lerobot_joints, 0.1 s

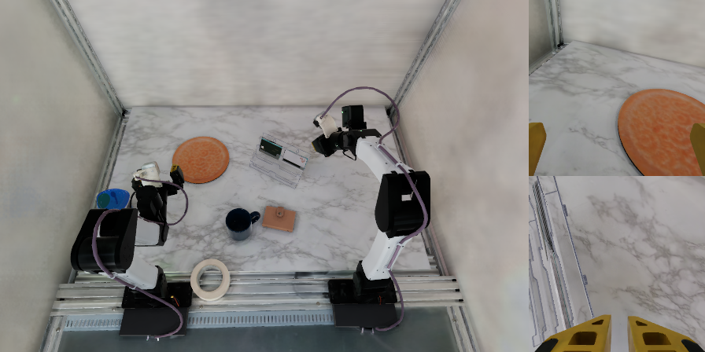R joints 6 105 80 -27 -24 -27, 467 -198 148, 52 44 -73, 64 -77 -2, 10. L joints 1 89 12 67 -9 -9, 370 330 128, 97 15 -17, 18 -97 14, 93. Camera -160 16 970, 51 -3 -86, -2 -100 2
{"right_j1.pos": 6.1, "right_j2.pos": 105.4, "right_j3.pos": 79.5, "right_j4.pos": -27.1, "right_j5.pos": -24.0, "right_j6.pos": -27.4, "right_grip.pos": 10, "left_j1.pos": 1.2, "left_j2.pos": 89.0, "left_j3.pos": 12.5, "left_j4.pos": 67.4, "left_j5.pos": -8.5, "left_j6.pos": -8.8, "left_grip.pos": 100}

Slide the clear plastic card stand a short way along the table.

{"right_j1.pos": 8.0, "right_j2.pos": 114.3, "right_j3.pos": 95.8, "right_j4.pos": -45.9, "right_j5.pos": -29.3, "right_j6.pos": -37.5, "right_grip.pos": 11, "left_j1.pos": 1.2, "left_j2.pos": 89.0, "left_j3.pos": 12.5, "left_j4.pos": 67.4, "left_j5.pos": -8.5, "left_j6.pos": -8.8, "left_grip.pos": 100}
